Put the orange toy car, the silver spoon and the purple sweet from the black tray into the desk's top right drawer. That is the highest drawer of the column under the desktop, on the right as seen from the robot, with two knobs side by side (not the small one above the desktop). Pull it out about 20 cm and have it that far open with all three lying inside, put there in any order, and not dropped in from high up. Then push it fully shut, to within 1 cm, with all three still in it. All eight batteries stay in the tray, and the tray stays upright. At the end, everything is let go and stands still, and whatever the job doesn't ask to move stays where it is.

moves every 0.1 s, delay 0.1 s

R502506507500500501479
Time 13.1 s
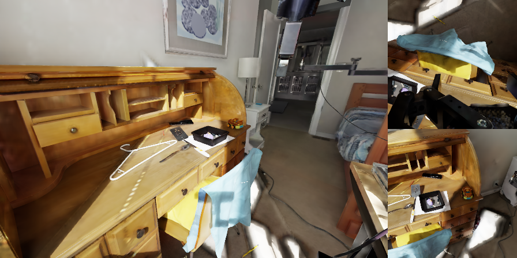C521 R552509356501598519454517413085e669430321

R503513515500501502479
R505522526501501503482
R507528535501501504492
R509531540501501505500
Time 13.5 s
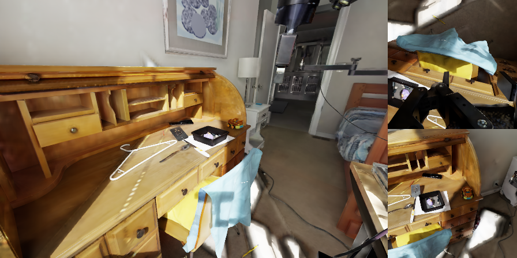C521 R552513359500598518453516413064e669430321

R508522532502500504500
R508522532502499504500
R508522533503499504500
R509526537503499505500
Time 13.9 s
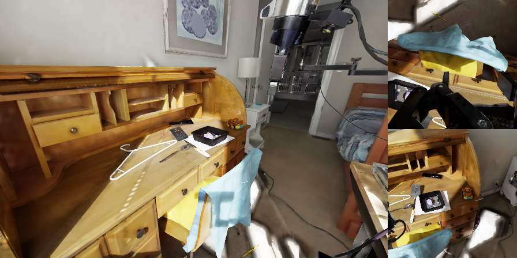C521 R554521369497598518450514415065e669430322

R508522532502499504500
R508524533502499504500
R507525534502499504500
R507529538502499504500
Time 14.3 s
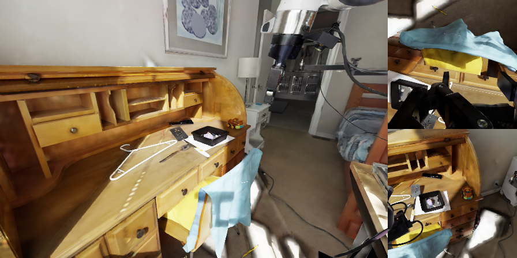C521 R557528377493598519448512415065e668429323

R506524532502499503500
R506526534502499503500
R505527535502499504500
R506530538502499504500
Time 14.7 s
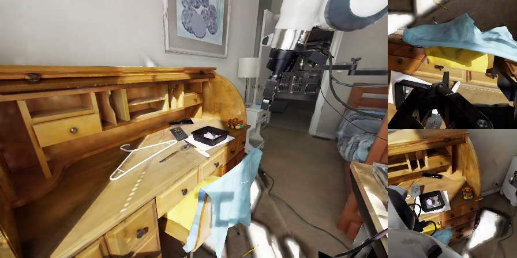C521 R559536386489597520446511416065e666429326

R506525532502499503500
R506526533502499503500
R505527535502499504500
R505529538502499504500
